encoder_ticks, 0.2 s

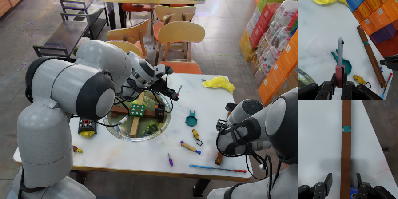R joints -1 -4 -15 -166 -29 177 32, 395 -355 75, 24 -9 -97, -34 -94 0, 49. L joints -21 21 -2 -116 -64 135 65, 543 -85 156, -2 -70 -72, -63 -55 55, 16. Camera -120 -2 952, 63 5 -78, 8 -100 0
2034,2008,1873,156,1718,4059,2413,49,1805,2287,2025,724,1324,3583,2788,16

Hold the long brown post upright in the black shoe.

2011,2071,1870,177,1608,4106,2504,50,1805,2287,2025,724,1324,3583,2788,0
